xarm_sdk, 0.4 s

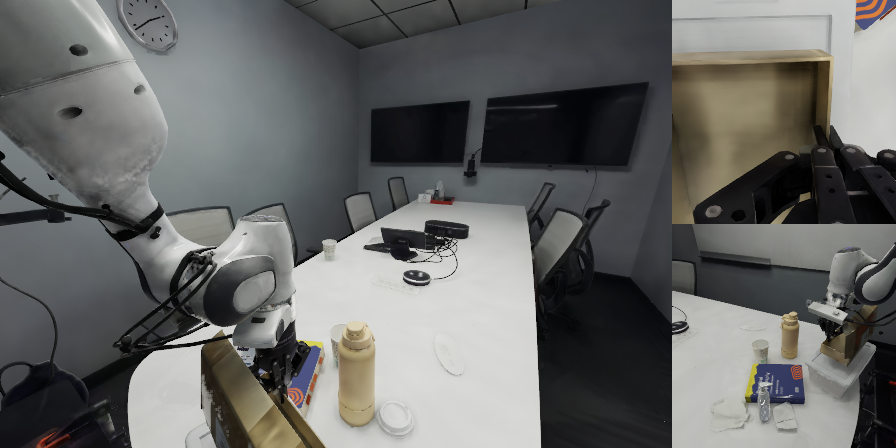R 392 -206 205, 0 -2 -100, 94 -34 1, 4. Camera 104 -516 653, 81 52 -27, 53 -85 -1
arm.set_servo_cartesian([392.3, -206.1, 205.1, 179.4, 1.1, 70.3])
arm.set_gripper_position(39)

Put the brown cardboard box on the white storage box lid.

arm.set_servo_cartesian([397.1, -199.7, 171.3, 180.0, -0.1, 70.4])
arm.set_gripper_position(0)
